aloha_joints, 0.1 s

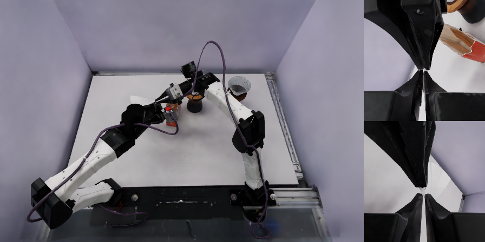R joints 34 122 120 -44 -70 -85, 343 108 269, -35 91 -24, 66 42 63, 3. L joints -39 61 52 -8 -8 52, 316 115 281, 83 -48 -28, -49 -38 -79, 0. Camera -164 13 953, 51 -1 -86, -1 -100 0
[-0.688, 1.068, 0.913, -0.143, -0.146, 0.906, 0.01, 0.596, 2.137, 2.089, -0.773, -1.226, -1.492, 0.03]

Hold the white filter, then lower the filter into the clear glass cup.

[-0.688, 1.068, 0.913, -0.143, -0.146, 0.906, 0.00, 0.596, 2.137, 2.089, -0.774, -1.226, -1.495, 0.01]
